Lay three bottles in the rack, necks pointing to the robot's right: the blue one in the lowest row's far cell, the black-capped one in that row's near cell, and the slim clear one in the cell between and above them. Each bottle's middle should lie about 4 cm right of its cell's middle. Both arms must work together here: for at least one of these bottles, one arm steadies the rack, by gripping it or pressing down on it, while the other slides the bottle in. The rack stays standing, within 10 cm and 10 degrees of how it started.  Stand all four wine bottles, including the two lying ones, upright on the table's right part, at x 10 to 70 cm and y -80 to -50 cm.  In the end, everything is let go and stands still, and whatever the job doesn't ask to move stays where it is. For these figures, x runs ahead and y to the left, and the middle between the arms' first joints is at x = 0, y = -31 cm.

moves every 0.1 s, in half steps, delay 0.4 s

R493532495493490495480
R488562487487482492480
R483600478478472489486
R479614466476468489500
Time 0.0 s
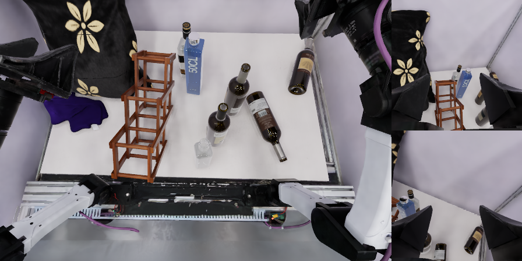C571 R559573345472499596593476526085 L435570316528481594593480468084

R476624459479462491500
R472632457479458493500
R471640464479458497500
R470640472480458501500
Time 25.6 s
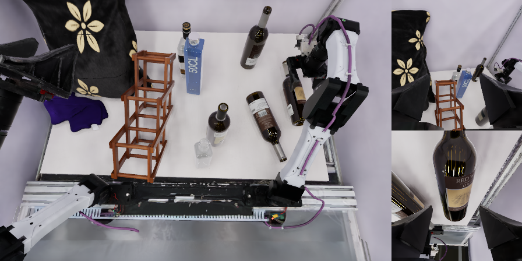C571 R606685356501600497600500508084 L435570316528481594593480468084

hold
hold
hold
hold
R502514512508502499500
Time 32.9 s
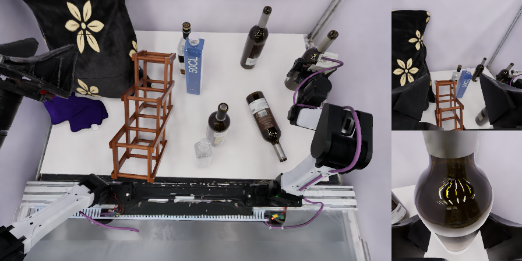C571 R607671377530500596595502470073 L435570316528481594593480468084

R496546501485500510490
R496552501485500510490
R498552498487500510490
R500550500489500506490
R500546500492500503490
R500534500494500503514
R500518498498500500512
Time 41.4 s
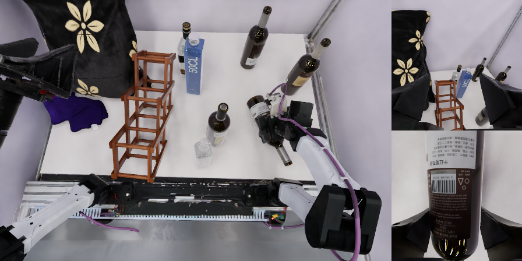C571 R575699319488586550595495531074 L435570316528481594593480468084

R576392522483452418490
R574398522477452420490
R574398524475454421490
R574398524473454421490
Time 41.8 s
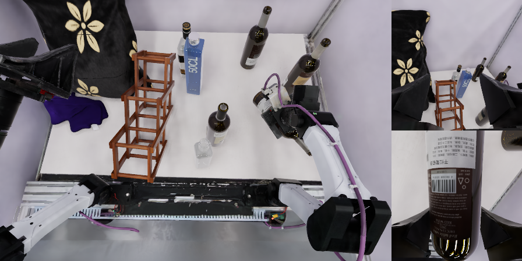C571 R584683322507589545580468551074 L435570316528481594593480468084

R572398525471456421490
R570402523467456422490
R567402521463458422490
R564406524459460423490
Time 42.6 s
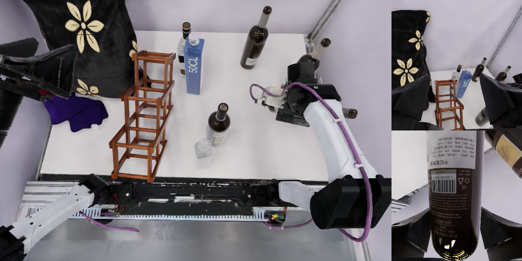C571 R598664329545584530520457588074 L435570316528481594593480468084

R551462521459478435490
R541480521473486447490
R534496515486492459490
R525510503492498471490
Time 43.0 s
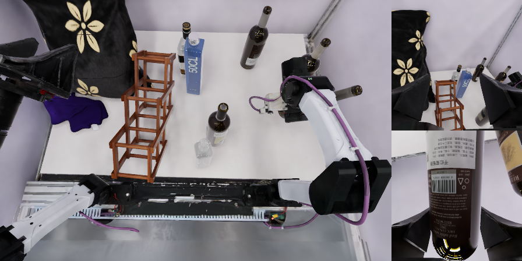C571 R603661333561576522493477597074 L435570316528481594593480468084

R520518495495502478490
R520498495497502480490
R518480498501502480490
R518464502504502481490
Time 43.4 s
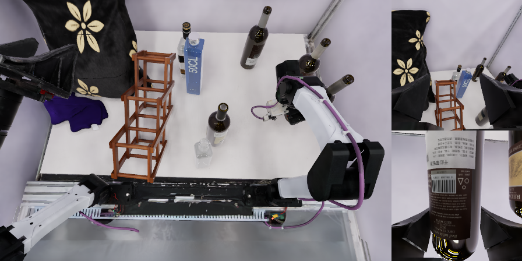C571 R606665336570569518482493598074 L435570316528481594593480468084

R518460502504502481490
R518460500501502480490
R518460498501502480490
R518462498502502482490
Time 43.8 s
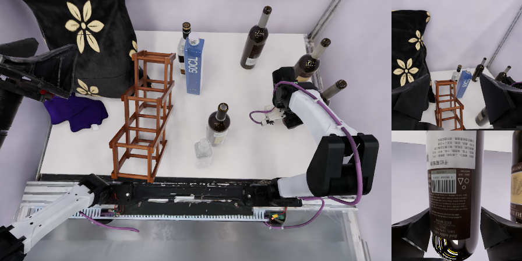C571 R606671335570569516481496598074 L435570316528481594593480468084

R516464498502502484490
R512470498502502488490
R510474499503502490490
R506480499503502494490
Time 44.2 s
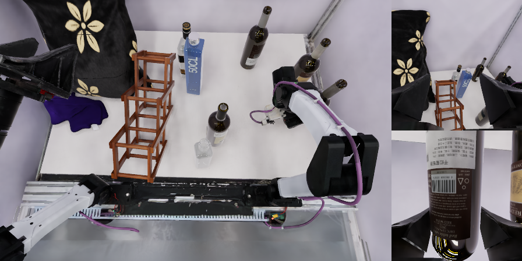C571 R607670335572568517481496598074 L435570316528481594593480468084

R504484501
R502488502
R500492500
R500496498
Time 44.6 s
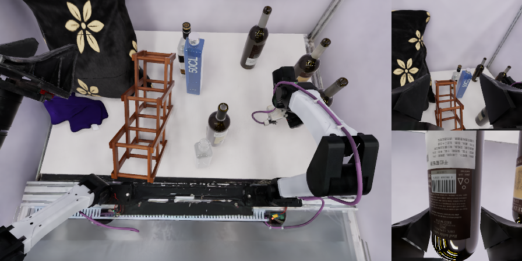C571 R608668335576564516481498598074 L435570316528481594593480468084

hold
hold
hold
hold
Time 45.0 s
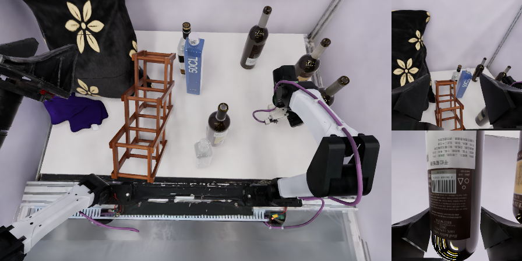C571 R608666335576562517481497598074 L435570316528481594593480468084

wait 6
R499522504501500506490
R497542508501498510490
R497552508504498512490
R495562507502498512490
R496560501497498508490
R498552498495500507490
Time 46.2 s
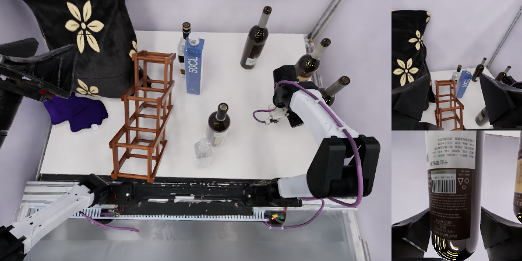C571 R608666335576562517481496598074 L435570316528481594593480468084

R498546498495500505514
R498542498495500505511
R498542498493500505511
R495544495491498507500
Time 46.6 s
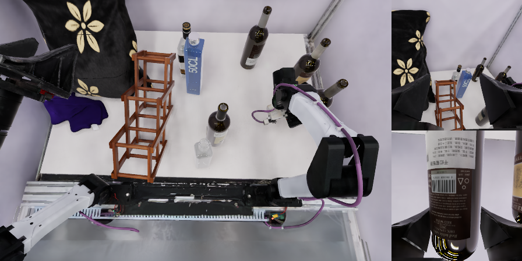C571 R608669336575563519481493598074 L435570316528481594593480468084

R495548491487498508500
R493550493487498510500
R493548491487498510500
R474522473483502508500
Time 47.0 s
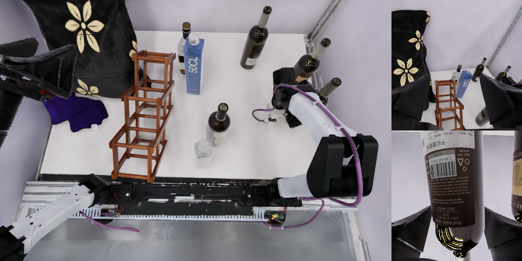C571 R608668337577561520482491598084 L435570316528481594593480468084

R457488453483506508500
R436458448485508506500
R423438452487506506500
R415426457493506509500
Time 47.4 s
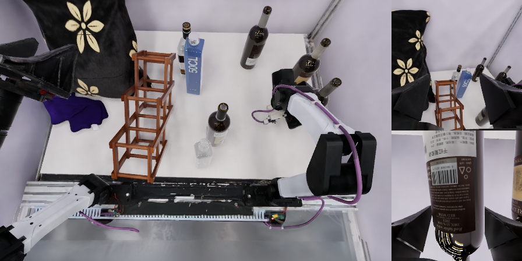C571 R608671336576562519482493598084 L435570316528481594593480468084

R415428455496508515500
R406434450503510540481
R398440447508514561481
R396440448515516583486
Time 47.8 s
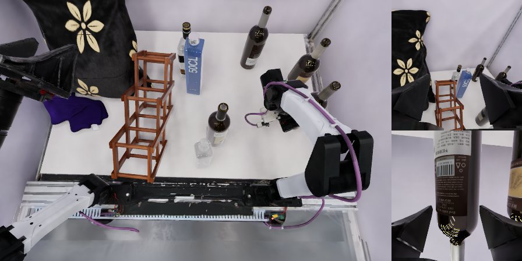C571 R600667332575564515482498598084 L435570316528481594593480468084

R394434446523516594500
R398434445523516598500
R398438447522516600500
R393444452520514602500
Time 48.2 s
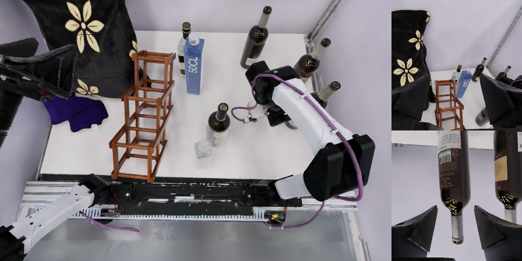C571 R586658331564575517484491598066 L435570316528481594593480468084

R387446455516514605500
R381442456514514605500
R375434458513512607500
R369438457505510608500
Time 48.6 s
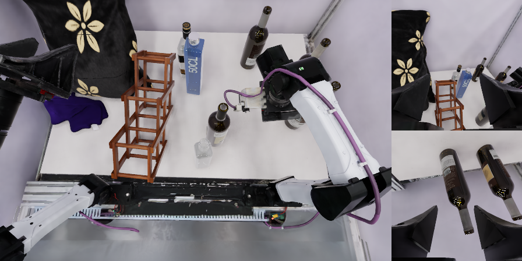C571 R573648325529592526499473596066 L435570316528481594593480468084

R367442458499508609500
R360438465496502607500
R355434469496498605500
R361448475493492594500
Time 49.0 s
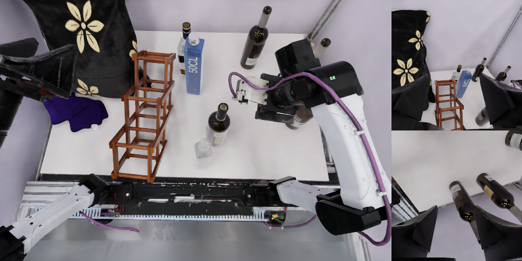C571 R561643320490594532519470594066 L435570316528481594593480468084

R370460479491490582500
R401476485492490558500
R428488488493490539500
R452482488500490526500
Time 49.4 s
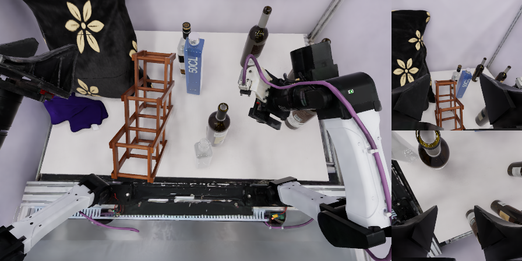C571 R545639315453582532535484592066 L435570316528481594593480468084

R466478490503492520500
R472472490504492518500
R474472489506492515500
R476474487504492516500
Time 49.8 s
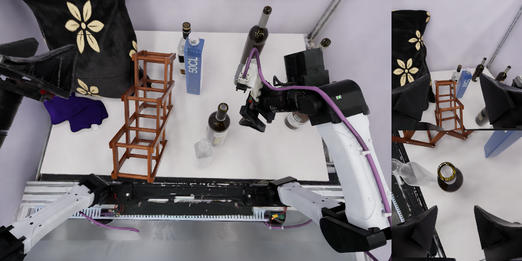C571 R534641314436572526537499593066 L435570316528481594593480468084

R476474487506492515500
R480476489504492514500
R487484492503494510500
R492492497
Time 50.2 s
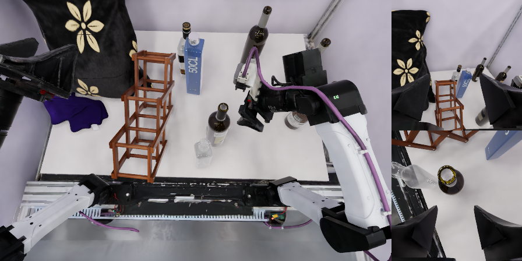C571 R533641314434571526537500593066 L435570316528481594593480468084

R496498501
hold
hold
hold
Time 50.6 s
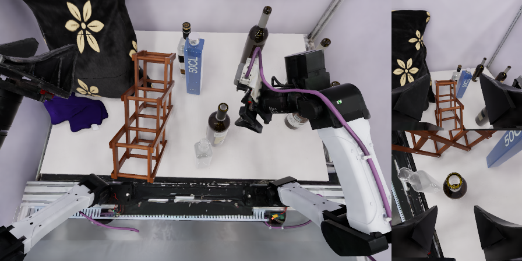C571 R531638313429566525534500594066 L435570316528481594593480468084

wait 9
R480514519502506500500
R458526534504510501500
R441544538504508501500
R439554539502510502500
R449550537502510502500
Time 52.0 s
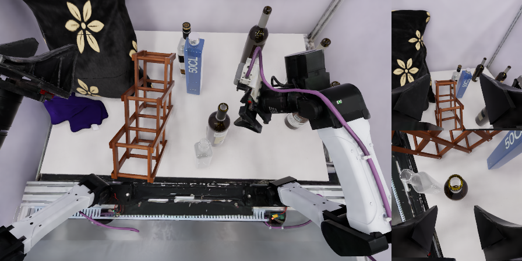C571 R530638313429565525533500594066 L435570316528481594593480468084

R458542532502508500500
R471530522502506500500
R480522515502502500500
R489514510
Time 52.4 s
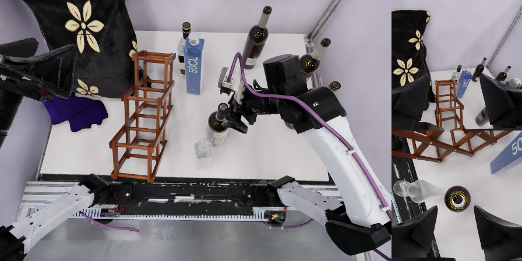C571 R521645314429566524532501595066 L435570316528481594593480468084

R497510508
R499508508
R501508508
R501510506
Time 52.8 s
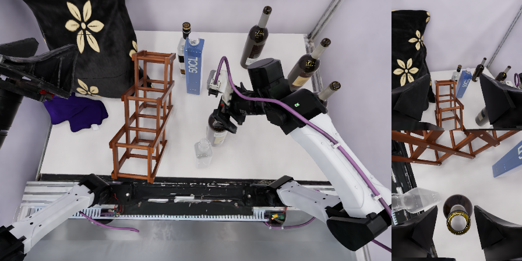C571 R516649316429566524533501595066 L435570316528481594593480468084

R501510506
R501510506
R501506504
R500502502500500500460
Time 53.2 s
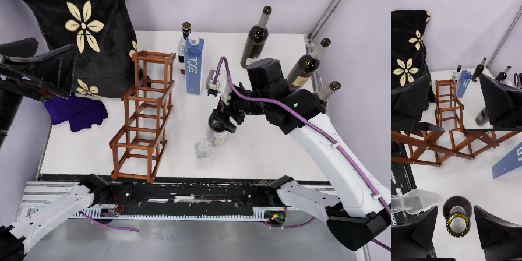C571 R516649316429566524533500595066 L435570316528481594593480468084

R500500500500500500460
R500500500500500500460
R500500500500500500472
R500500500500500500474
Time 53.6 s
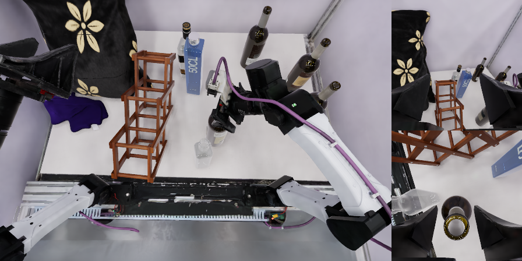C571 R516651317429566525534500594061 L435570316528481594593480468084

R502500500500500500474
R500500500500500500474
R507480495496502499490
R515460490491502495490
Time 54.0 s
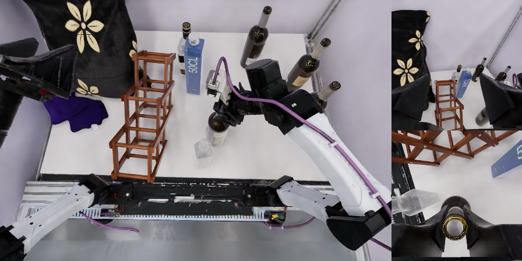C571 R516651317429566525534500594027 L435570316528481594593480468084

R524438497489508493490
R531418504491514495490
R552392539500528500490
R570378571506540501490
R596384610508552503490
R609398633510558501490
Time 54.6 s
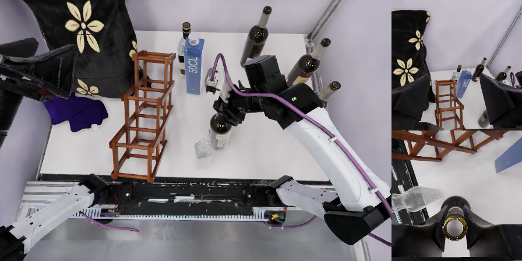C571 R518649316433571521535505594027 L435570316528481594593480468084

R620420639510558503490
R624432639510558503490
R626438638517554506490
R626438640521554507490
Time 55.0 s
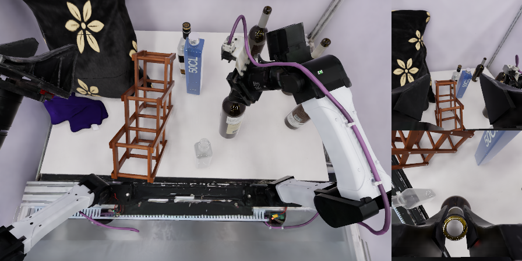C571 R528635329440572535554504584027 L435570316528481594593480468084

R628444642527550506490
R629446648533548506490
R619470635533540504490
R608492625533534502490
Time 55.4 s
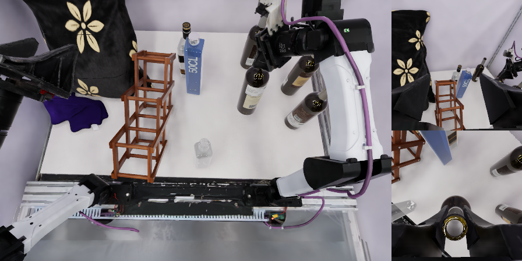C571 R548631351455573551578504563027 L435570316528481594593480468084

R572492585532520498490
R542486557532510498490
R513482533528502498490
R495476521528496498490
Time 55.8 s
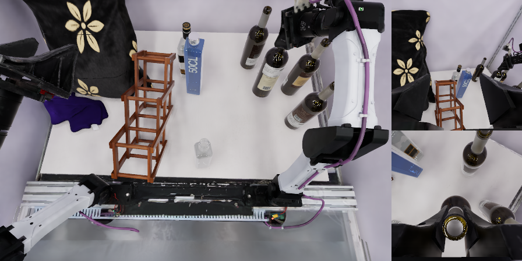C571 R568635370468572562591504542027 L435570316528481594593480468084

R491468509526496500490
R490460503524496501490
R492446499524496499490
R492446499520496499490
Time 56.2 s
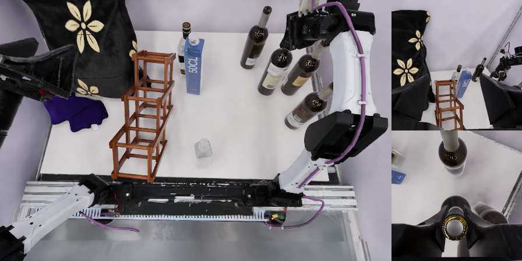C571 R576647377473572564594504535027 L435570316528481594593480468084

R492446501520496499490
R492446501518496500490
R492446499518496500490
R494446499518496500490
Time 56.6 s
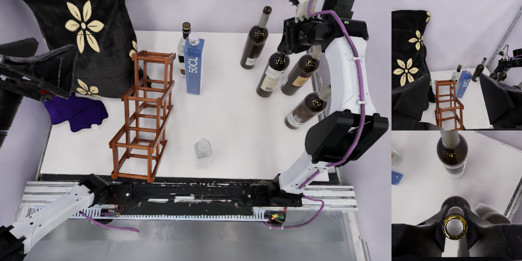C571 R576650377473571565594503535027 L435570316528481594593480468084

R494446499518496500490
R494448499516496500490
R494450503516496500490
R495460505514498500490
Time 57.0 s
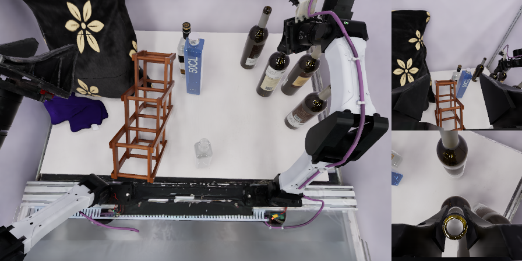C571 R576650377473571565594503535027 L435570316528481594593480468084

R497474508510498499490
R499488510506500499490
R501496508
R501498506
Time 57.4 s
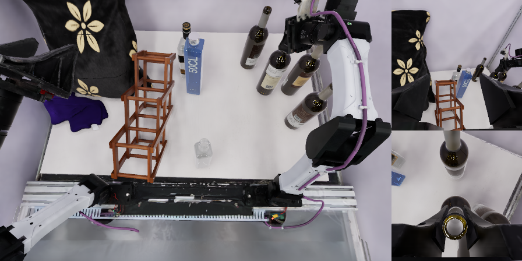C571 R575646376472568568593502536027 L435570316528481594593480468084

R501498506
R501500506
R501500506
R501504504
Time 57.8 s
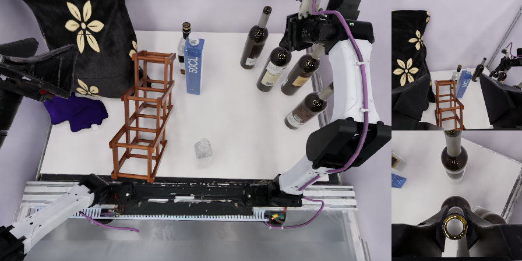C571 R575644377472566570593501536027 L435570316528481594593480468084

R502506502
R502508502
R502508502
R502508502
R502508502
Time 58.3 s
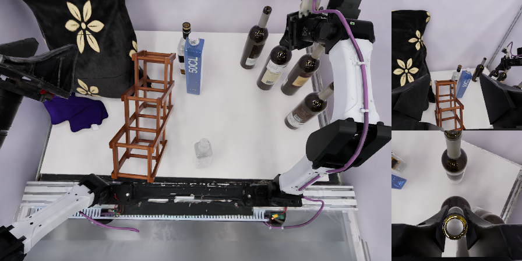C571 R575643377472565571593500537027 L435570316528481594593480468084

R502508502
R502508502
R501512504502500500490
R501516508504500501490
R499524506
R498532502
R499536496
R499532494
R499532490
R498532486498500502490
